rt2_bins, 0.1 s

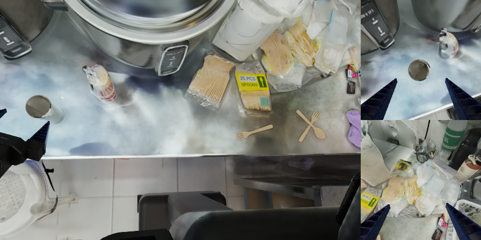R 439 -421 253, 74 29 -60, 39 -92 3, 103. L 257 456 162, 74 -22 -63, -29 -96 0, 93. Camera 148 201 722, 19 -15 -97, -2 -99 15

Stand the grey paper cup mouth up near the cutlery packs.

0 128 128 128 128 128 128 0 128 128 121 128 128 128 32
